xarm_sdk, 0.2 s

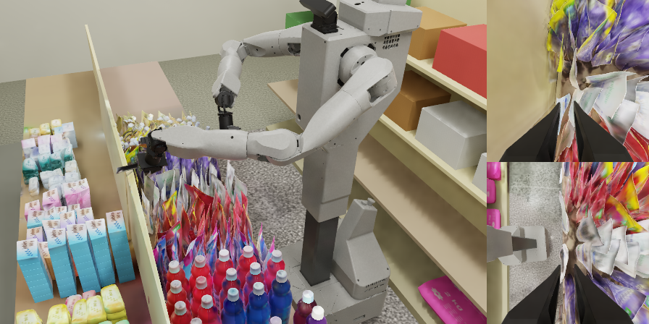R 450 -78 256, 8 43 -90, 99 -9 5, 22. L 787 -77 248, 14 -44 -89, -99 -3 -15, 22. Base. Camera 1060 1410 1298, -34 -75 -56, -91 41 0
right.set_servo_cartesian([449.7, -78.1, 256.2, 176.8, -25.6, 86.3])
right.set_gripper_position(210)
left.set_servo_cartesian([787.0, -77.1, 248.0, -170.6, -26.0, -92.5])
left.set_gripper_position(204)
base.move(0.0, 0.0, 0.0)

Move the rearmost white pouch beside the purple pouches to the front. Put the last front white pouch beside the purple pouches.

right.set_servo_cartesian([444.3, -117.1, 258.3, 175.8, -25.7, 83.7])
right.set_gripper_position(218)
left.set_servo_cartesian([781.4, -85.5, 246.6, -170.7, -26.1, -93.0])
left.set_gripper_position(215)
